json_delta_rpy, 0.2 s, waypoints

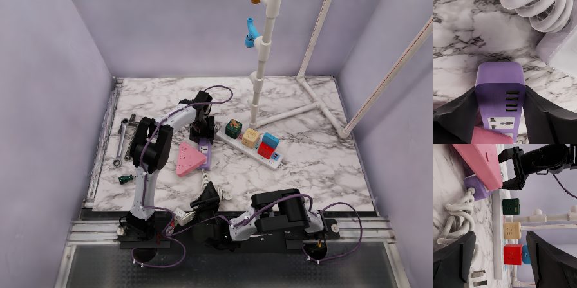R 131 76 90, 95 31 -10, 15 -15 98, 63. L 380 88 25, 16 -21 -97, -6 -98 20, 51. Camera -168 44 968, 49 0 -87, -1 -100 0

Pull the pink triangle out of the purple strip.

{"right": {"position": {"x": 19.6, "y": 15.5, "z": -26.5}, "rotation": {"roll": 2.3, "pitch": 1.4, "yaw": -1.9}, "grip": 0.73}, "left": {"position": {"x": 1.2, "y": 11.6, "z": 4.9}, "rotation": {"roll": 14.0, "pitch": -1.0, "yaw": 11.6}, "grip": 0.11}}
